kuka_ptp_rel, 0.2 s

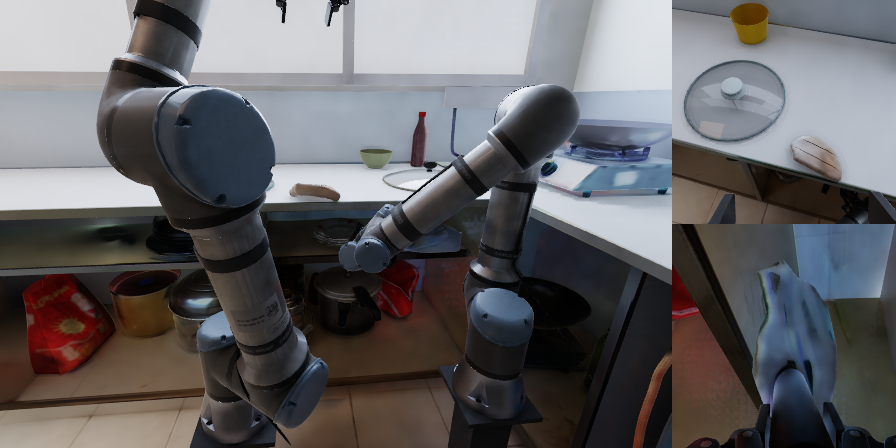R joints -22 -88 -136 -100 23 57, 444 -188 485, 74 -63 -23, 17 -15 97, 40. L joints -131 -76 -41 -128 122 -49, 208 110 1073, 62 17 -77, 26 -97 0, 88. Camera -554 122 935, 93 -9 -35, -10 -100 0

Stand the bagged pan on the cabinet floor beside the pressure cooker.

R: PTP_REL {A1 0.01, A2 1.56, A3 0.97, A4 -2.59, A5 -0.02, A6 0.03}
R: GRIP(0.0)
L: GRIP(87.5)
